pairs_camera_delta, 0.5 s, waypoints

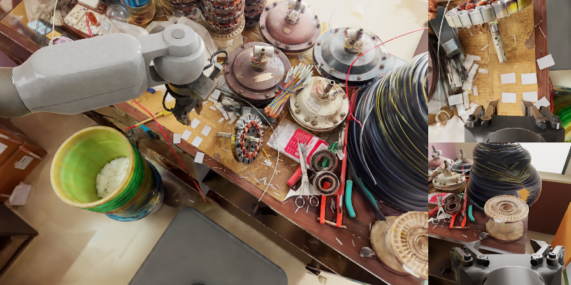R 380 369 476, 30 -55 78, 94 29 -16, 89. L -57 -67 754, 5 31 95, -60 77 -22, 40. Camera 737, -2 -32 -95

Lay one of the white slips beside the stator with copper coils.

L: position x=+1 y=-1 z=+6 rotation rx=+0.1 ry=-0.9 rz=+2.3 grip=-1
